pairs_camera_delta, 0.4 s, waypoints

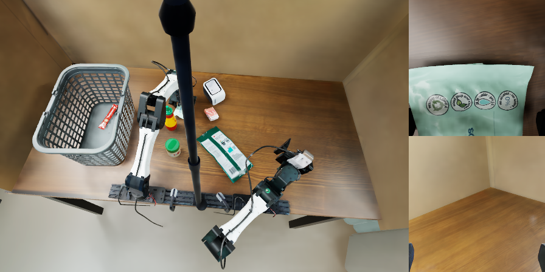R 387 54 876, 60 -69 41, 78 61 -10, 102. L -112 -164 1183, 7 39 92, 97 18 -15, 90. Camera 988, 2 -47 -88

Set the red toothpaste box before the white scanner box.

R: position x=+0 y=+0 z=+0 rotation rx=+0.0 ry=+0.0 rz=+0.1 | L: position x=-29 y=-63 z=-121 rotation rx=+9.4 ry=+3.5 rz=+2.9 grip=+1
